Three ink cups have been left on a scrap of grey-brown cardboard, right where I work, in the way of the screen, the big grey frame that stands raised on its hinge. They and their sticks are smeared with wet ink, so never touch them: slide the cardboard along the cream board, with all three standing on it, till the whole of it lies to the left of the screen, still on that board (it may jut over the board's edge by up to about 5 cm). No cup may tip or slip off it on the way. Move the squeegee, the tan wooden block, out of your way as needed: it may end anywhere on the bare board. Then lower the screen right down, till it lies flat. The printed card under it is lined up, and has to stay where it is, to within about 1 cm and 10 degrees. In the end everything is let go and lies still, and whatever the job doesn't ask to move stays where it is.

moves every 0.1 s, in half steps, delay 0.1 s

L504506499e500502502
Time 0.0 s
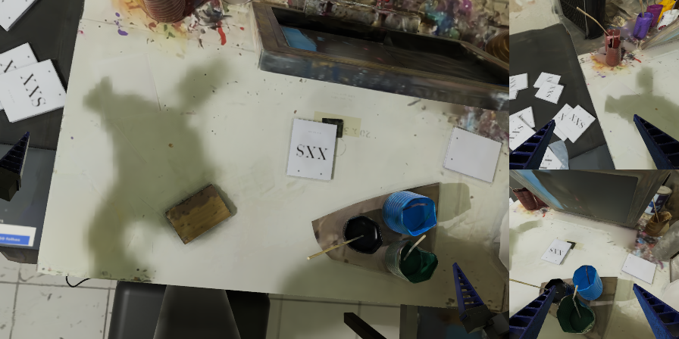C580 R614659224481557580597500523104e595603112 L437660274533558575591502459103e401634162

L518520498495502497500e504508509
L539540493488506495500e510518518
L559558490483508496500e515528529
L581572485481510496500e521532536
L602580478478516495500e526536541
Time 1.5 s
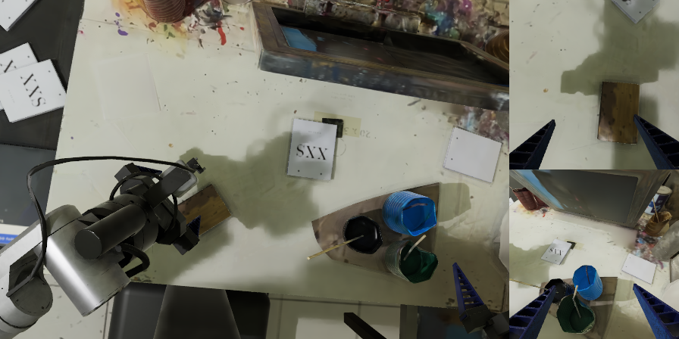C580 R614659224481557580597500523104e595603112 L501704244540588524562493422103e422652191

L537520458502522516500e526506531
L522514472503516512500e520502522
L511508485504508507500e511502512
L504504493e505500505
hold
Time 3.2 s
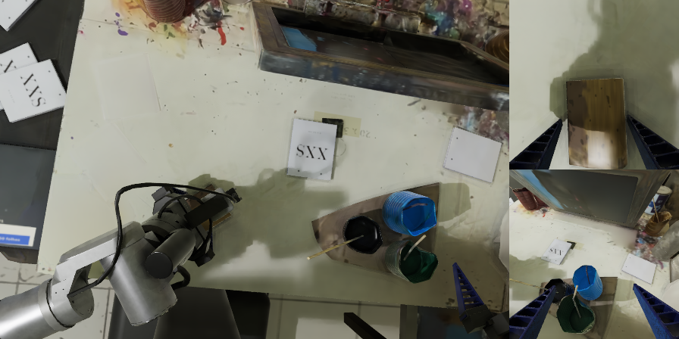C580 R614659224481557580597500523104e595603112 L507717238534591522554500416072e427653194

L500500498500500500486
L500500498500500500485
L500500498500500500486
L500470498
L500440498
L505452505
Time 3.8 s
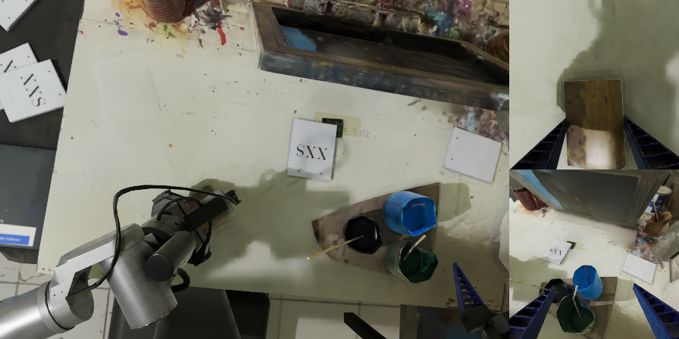C580 R614659224481557580597500523104e595603112 L506712236533592521554500416072e427653195

L506482507
L501498504
L501498504
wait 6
R506510501493514506500 L498500509
R512520499487526513500 L496500519
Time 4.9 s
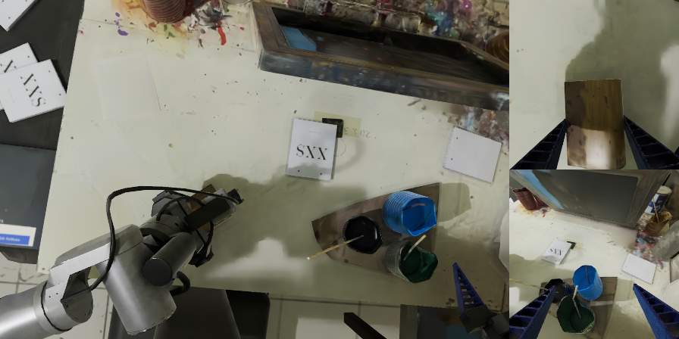C580 R616659224484558580598502518104e596601113 L507710237534591521554500416072e427653196

R508524498483528514500 L494500526
R510526498483528514500 L492500527
R508526498485528514500e524464513 L491500525
R510526498485530514500 L491500525
R508524498483528516500 L493502524
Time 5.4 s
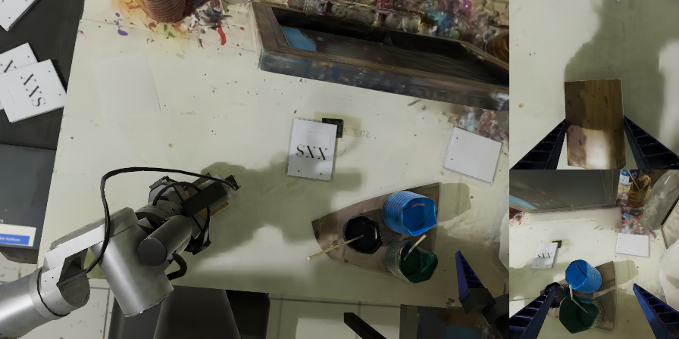C580 R619666224497567574598517488104e602593115 L505710243534591521554500416072e427652199

R508524498483528516500 L494502526
R510524500483528514500 L494500526
R508526498483528514500 L492500527
R509522502485528514500 L491500525
R509522502485528514500 L491500525
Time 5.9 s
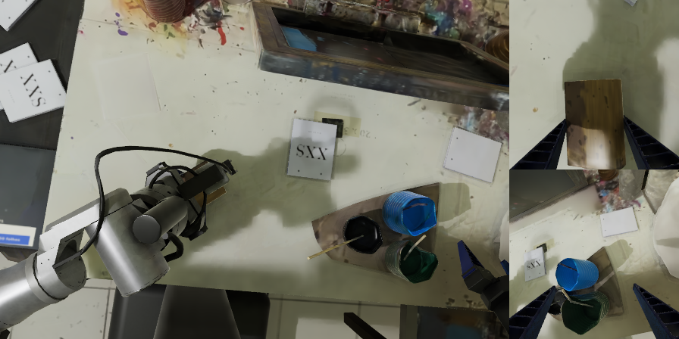C580 R622672223506578562587526459104e609590122 L504710249534591521554500416072e427651203

R511522504485528514500 L493500524
R513524501485530514500 L494500526
R513524501485530514500 L492500527
R513524501485530514500 L492500527
R515522503485530514500 L491502525
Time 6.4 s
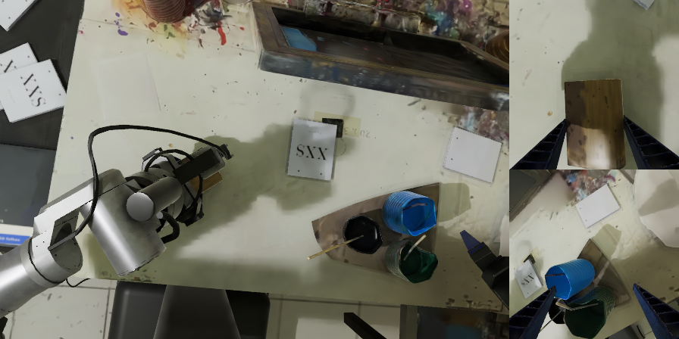C580 R625678223510587548567529432104e615592130 L503710255534591521554500416072e427650206

R515522501485530514500 L493502524
R515524501483530514500 L493500524
R515524501483530516500 L494500526
R515522503485530514500 L492500527
R515524501485530514500 L491500525
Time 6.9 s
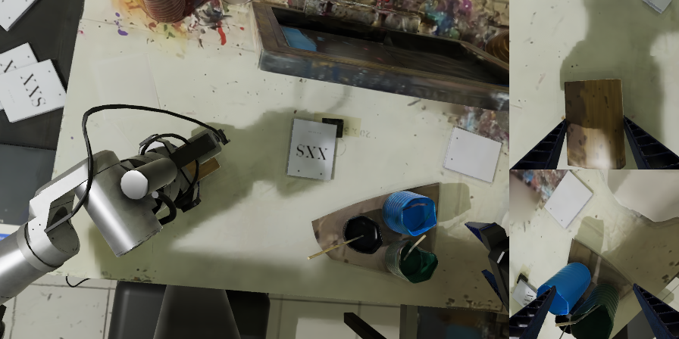C580 R628684223508594532541526412104e621592142 L501710261534591521554500416072e427649209

R512524499483530514500 L491500525
R512524499483530514500 L492500527
R511522502485530514500e510518543 L492500527
R513522501485532514500e507526539 L494500526
R509524504485532516500 L493502524
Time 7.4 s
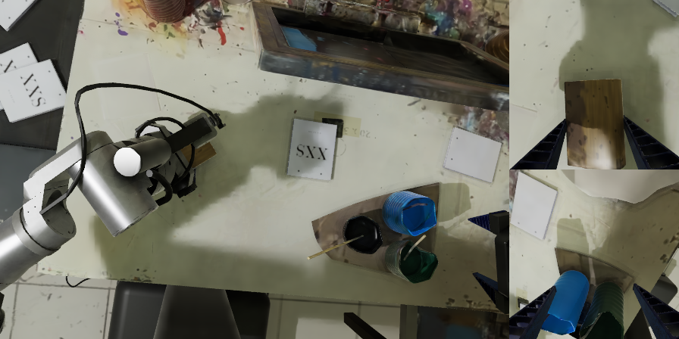C580 R631690222502599516512515402104e624594153 L500710267534591521553500416072e428648213

R509524504485530516500 L491500525
R507524503485530514500 L491502525
R505524505485530514500 L492502527
R503526505492518508500 L491504525
R505526505497508503500 L493506524
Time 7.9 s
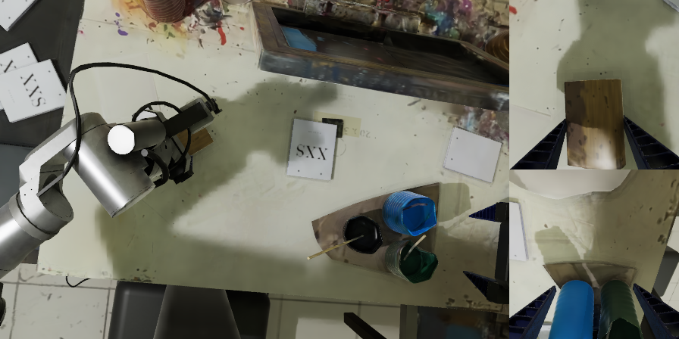C580 R632696223492600504487503401104e625602162 L498710273535591521553500415072e428647216

R502518501 L495504515
R503516503 L495504514
R503520503500502502500 L497506513
R500520502 L495508515
R500518502 L497508513
